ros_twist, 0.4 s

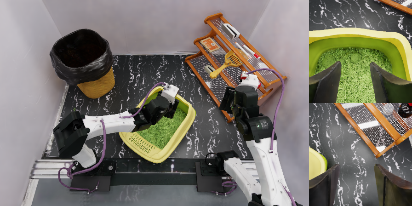R 221 -310 273, 83 -18 -53, -22 -98 0, 55. L 267 -65 173, 75 -53 -40, -58 -82 1, 47. Camera -185 3 956, 50 1 -86, 1 -100 -1

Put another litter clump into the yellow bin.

right_twist: {linear: {x: 0.000, y: 0.000, z: 0.000}, angular: {x: 0.00, y: 0.00, z: 0.00}}
right_gripper: {position: 0.056}
left_twist: {linear: {x: -0.001, y: -0.001, z: -0.002}, angular: {x: 0.00, y: 0.00, z: 0.00}}
left_gripper: {position: 0.048}
